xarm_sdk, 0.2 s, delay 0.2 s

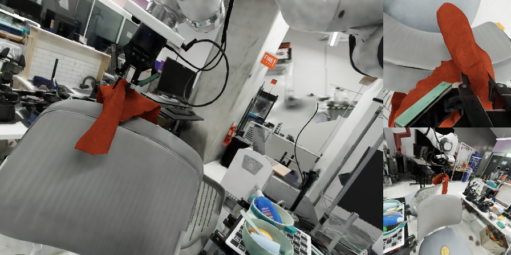R 707 290 412, 2 22 -98, 73 67 16, 23. Camera 293 602 507, 48 -85 -23, -75 -53 40
arm.set_servo_cartesian([707.5, 290.3, 412.3, 170.5, -8.4, 134.0])
arm.set_gripper_position(218)

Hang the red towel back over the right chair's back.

arm.set_servo_cartesian([710.3, 297.7, 528.6, 167.5, -9.1, 135.7])
arm.set_gripper_position(0)
